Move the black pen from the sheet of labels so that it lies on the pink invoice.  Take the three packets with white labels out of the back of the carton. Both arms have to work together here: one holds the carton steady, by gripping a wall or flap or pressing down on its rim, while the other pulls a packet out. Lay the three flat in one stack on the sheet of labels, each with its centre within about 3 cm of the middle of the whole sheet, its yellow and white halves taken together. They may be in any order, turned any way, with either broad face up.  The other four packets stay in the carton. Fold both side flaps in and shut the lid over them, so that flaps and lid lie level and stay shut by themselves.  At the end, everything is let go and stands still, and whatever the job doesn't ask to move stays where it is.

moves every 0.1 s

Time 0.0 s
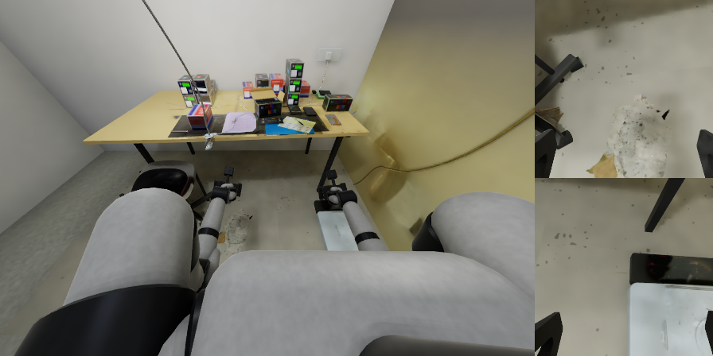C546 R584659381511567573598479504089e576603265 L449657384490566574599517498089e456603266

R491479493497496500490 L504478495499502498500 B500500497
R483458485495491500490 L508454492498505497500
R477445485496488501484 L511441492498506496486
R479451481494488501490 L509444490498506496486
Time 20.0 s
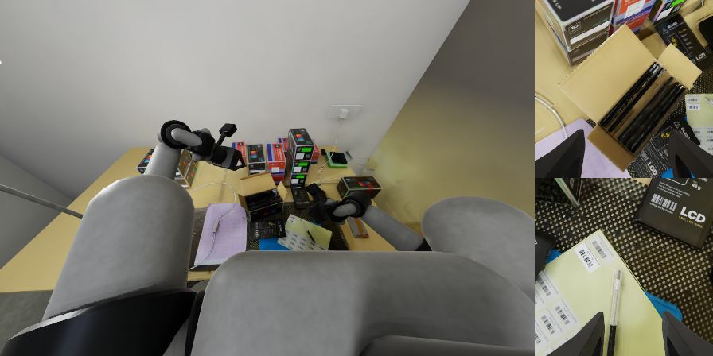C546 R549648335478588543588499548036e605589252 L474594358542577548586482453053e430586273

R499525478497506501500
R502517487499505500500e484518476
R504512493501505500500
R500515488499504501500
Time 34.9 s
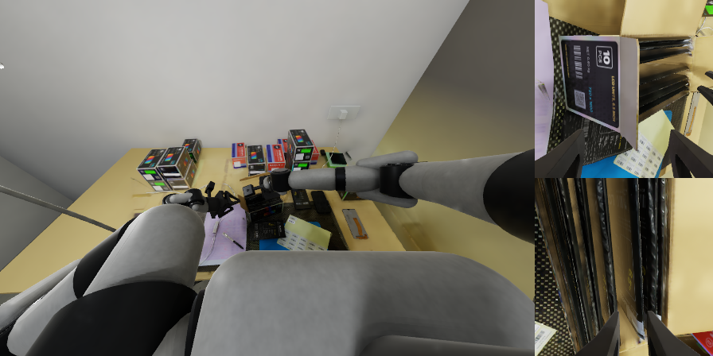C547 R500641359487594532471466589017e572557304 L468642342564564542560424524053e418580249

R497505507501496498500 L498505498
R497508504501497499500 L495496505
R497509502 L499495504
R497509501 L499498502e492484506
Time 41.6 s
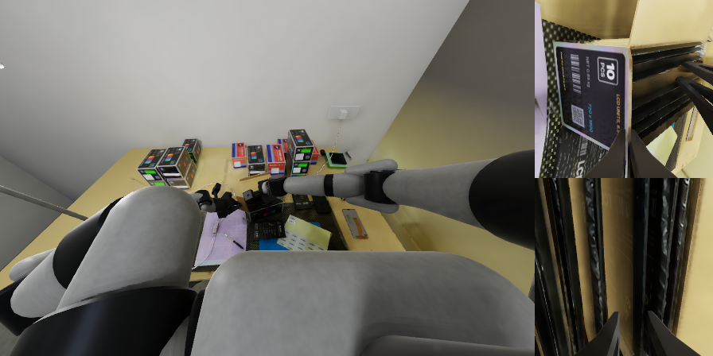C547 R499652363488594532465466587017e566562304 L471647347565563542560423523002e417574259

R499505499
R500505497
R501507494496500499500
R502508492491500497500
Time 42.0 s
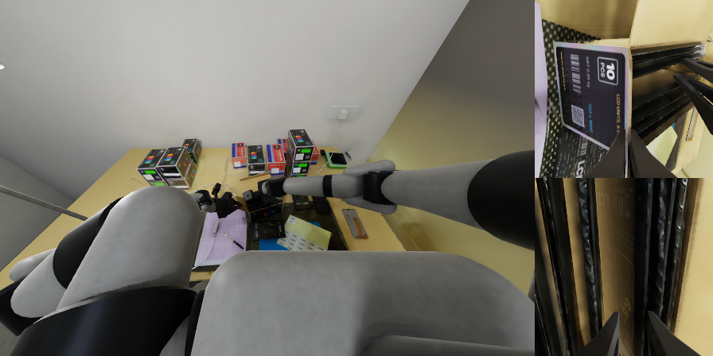C547 R499653363488594532465466587017e566563304 L471647347565563542560423523002e417574259

R500500500500500500500
R500500500500500500500
R501502498
R503501499
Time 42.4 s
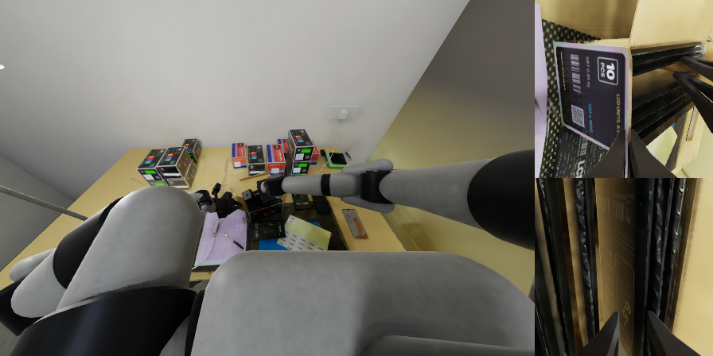C547 R498653364489594532464466587017e564563304 L471647347565563542560423523002e417574259

R502501499
R502501499
R502501499
R503501499
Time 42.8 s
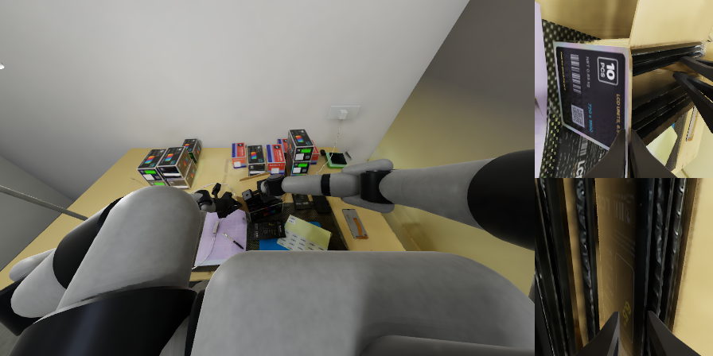C547 R498653364489594532464466587017e564563304 L471647347565563542560423523002e417574259

R502502499
R501503499
R502503498
R502503496
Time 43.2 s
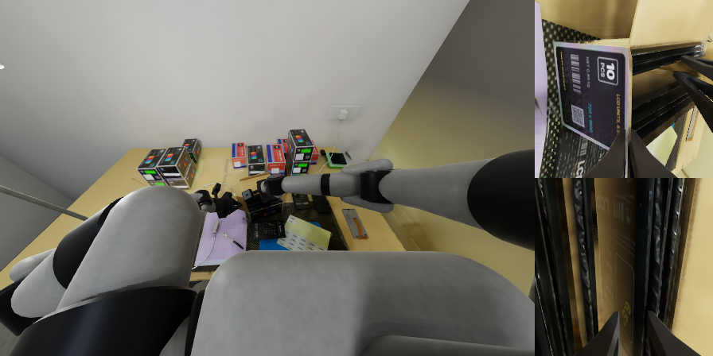C547 R498653364489594532464467587017e564563304 L471647347565563542560423523002e417574259

R503503495
R503503494
R504504493
R504504492
R504504493
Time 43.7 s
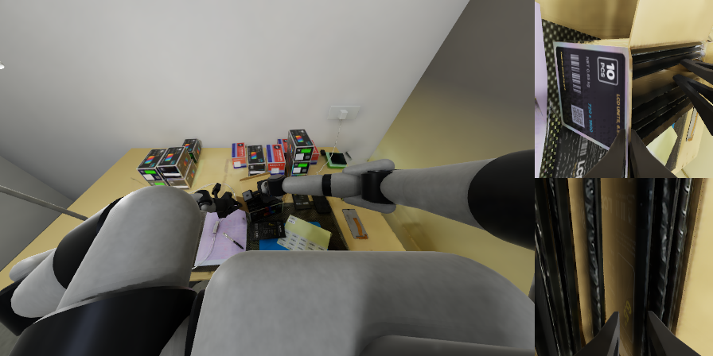C547 R498653363488594532464466587017e565563304 L471647347565563542560423523002e417574259

R503504494
R503504495
R503504495
R503504495
R503504495
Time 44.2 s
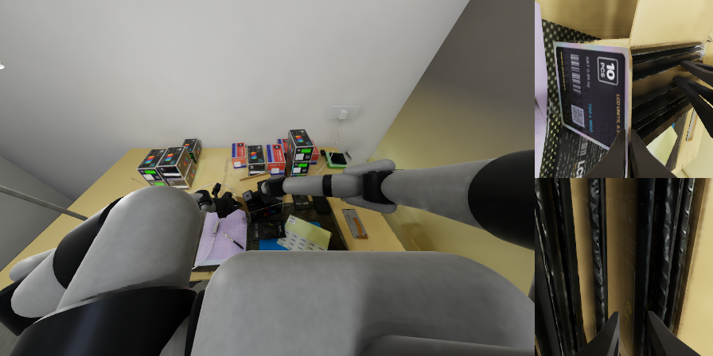C547 R498653362488594532464466587017e566563304 L471647347565563542560423523002e417574259

R502504496
R502503496
R502503496
R501503496
R501502497
R501501497
R501500497
R501500498
R501499499
R501498499
R501497499
R501496499
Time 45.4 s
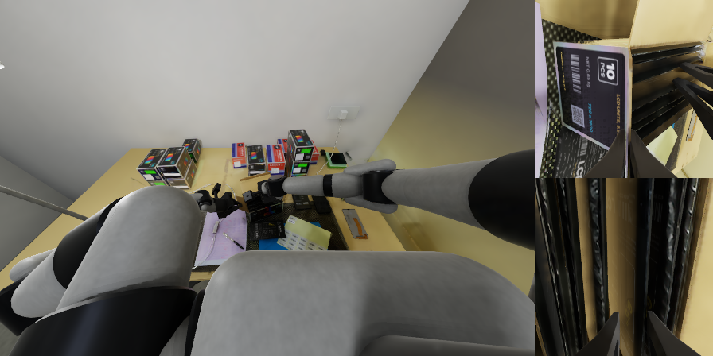C547 R499653362489594531464467587017e566562304 L471647347565563542560423523002e417574259

R501494500
R501492501
R500491502
R499489504
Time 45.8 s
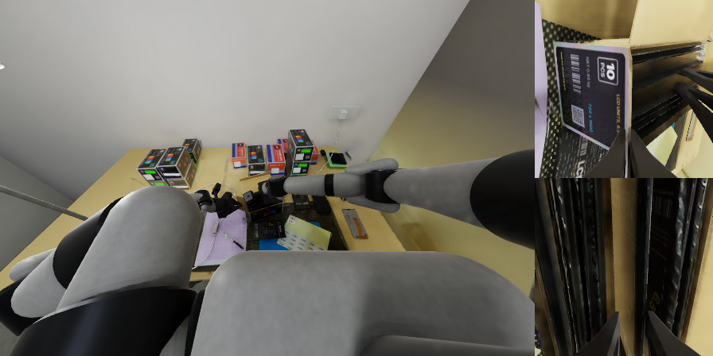C547 R500652361489595530464468588017e567562304 L471647347565563542560423523002e417574259

R497488504
R497492505
R497496505
R496498505
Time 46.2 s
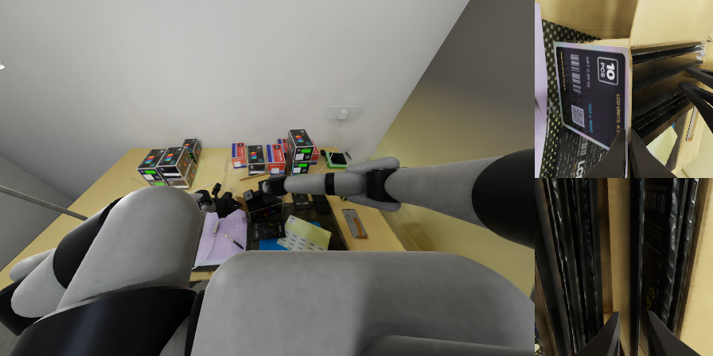C547 R500652361490595530465468588017e567561304 L471647347565563542560423523002e417574259

R497499506
R494499504
R493498504
R494496505
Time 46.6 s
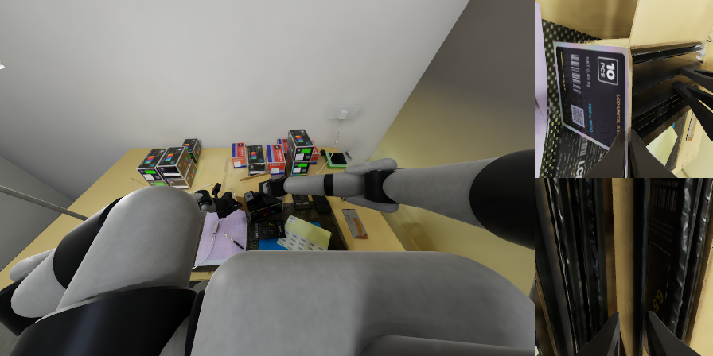C547 R501654361490595529465469588017e566562304 L471647347565563542560423523002e417574259

R494494505
R494493506
R494493506
R494493505
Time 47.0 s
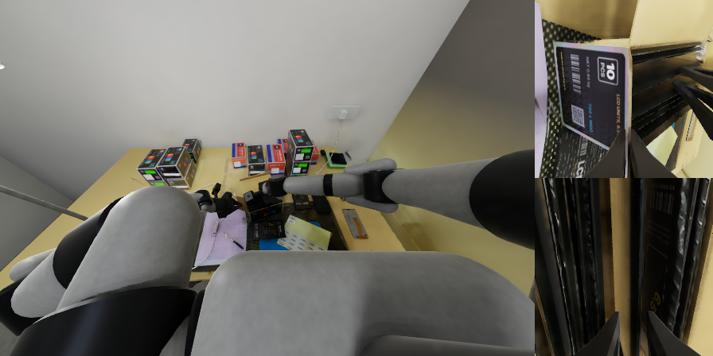C547 R500653361490595529465469588017e566562304 L471647347565563542560423523002e417574259

R496495504
R498496503
R499497502
R499498501
R499498501
R499498501
R500498501
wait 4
R500500500501500501500
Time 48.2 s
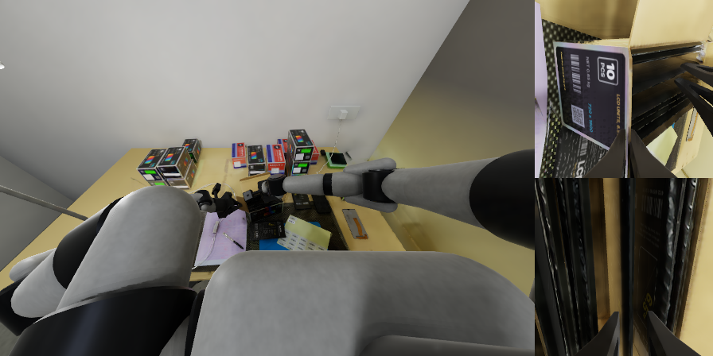C547 R499653362489595530464468588017e566562304 L471647347565563542560423523002e417574259

R500501499503500502500
R499502498
R502506497
R503507497
